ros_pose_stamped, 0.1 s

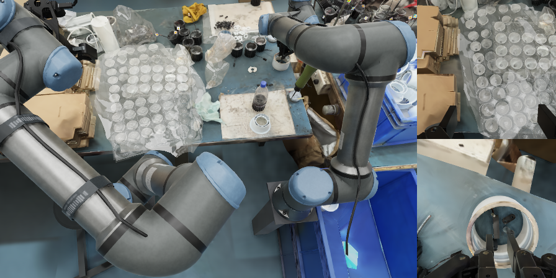R 702 -416 65, 0 0 -100, -94 -34 0, 18. L 373 363 430, 49 0 -87, 0 -100 0, 88. Camera -194 24 961, 46 -3 -89, -9 -100 -1
right_pose: {position: {x: 0.7015, y: -0.4160, z: 0.0653}, orientation: {x: 0.819, y: -0.573, z: 0.000, w: 0.003}}
right_gripper: {position: 0.0181}
left_pose: {position: {x: 0.3734, y: 0.3628, z: 0.4305}, orientation: {x: 0.968, y: 0.002, z: 0.253, w: 0.001}}
left_gripper: {position: 0.0876}

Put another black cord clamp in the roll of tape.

right_pose: {position: {x: 0.7015, y: -0.4160, z: 0.0712}, orientation: {x: 0.819, y: -0.573, z: 0.003, w: 0.001}}
right_gripper: {position: 0.0175}
